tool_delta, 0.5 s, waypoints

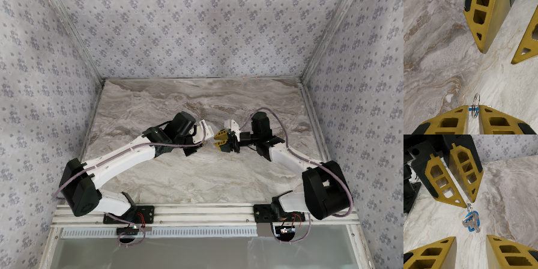R 52 773 421, -96 26 7, 10 8 99, 23. L -14 770 421, 53 76 39, 39 19 -90, 6. Camera 947, -1 86 51, 100 1 0

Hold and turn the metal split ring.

R514491517512504491501 L500505481495501517494
